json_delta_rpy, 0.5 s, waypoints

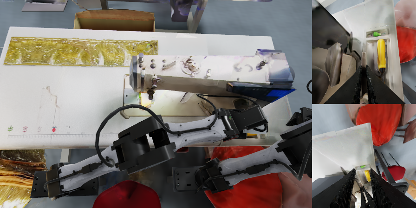R 151 -547 80, 4 7 -100, -97 24 -3, 36. L 193 -386 35, 29 -60 -75, -94 -4 -33, 12. Camera -2 -2 723, 36 -9 -93, -4 -100 9

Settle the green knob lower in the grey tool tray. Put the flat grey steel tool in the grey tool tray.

{"right": {"position": {"x": -10.0, "y": -24.4, "z": 4.6}, "rotation": {"roll": -3.4, "pitch": 2.3, "yaw": 12.2}, "grip": 0.40}, "left": {"position": {"x": -7.9, "y": -14.1, "z": -14.5}, "rotation": {"roll": -1.8, "pitch": 1.0, "yaw": -2.8}, "grip": 0.00}}
